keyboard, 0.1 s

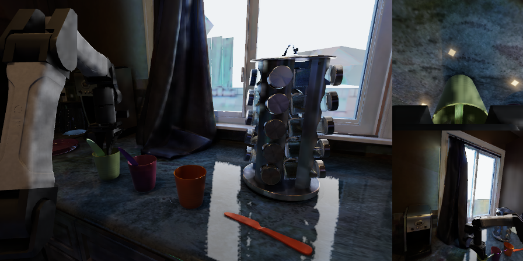R -280 214 556, 1 100 -10, 100 0 6, 23. Camera 297, -1 26 97, 100 2 0

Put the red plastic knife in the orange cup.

> d1 r13 w2 i2
